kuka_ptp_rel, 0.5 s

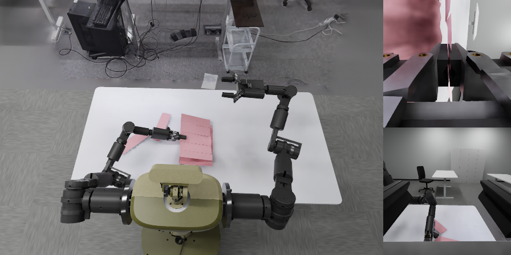R joints -32 72 97 -51 102 106 -70, 541 -178 506, 0 100 4, 100 0 4, 76. L joints -109 -96 109 -81 -65 73 -18, 452 5 97, 3 -94 -34, 0 -34 94, 1. Camera -142 -41 1379, 46 0 -89, 4 -100 2

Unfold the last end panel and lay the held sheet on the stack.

R: GRIP(77.4)
L: PTP_REL {A1 0.18, A2 -0.36, A3 -0.60, A4 4.14, A5 -0.73, A6 -1.25, A7 4.24}
L: GRIP(0.0)
